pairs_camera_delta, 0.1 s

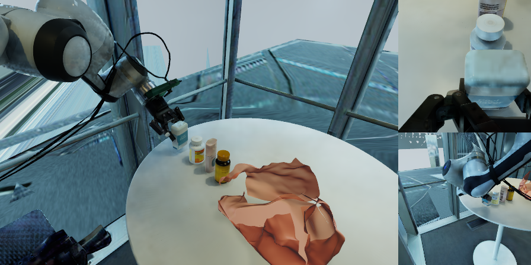R -75 9 877, 61 79 -4, -62 44 -65, 59. Camera 544, 0 -85 -53

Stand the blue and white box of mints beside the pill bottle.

position x=+4 y=+4 z=+0 rotation rx=-2.3 ry=-2.7 rz=-0.6 grip=-40
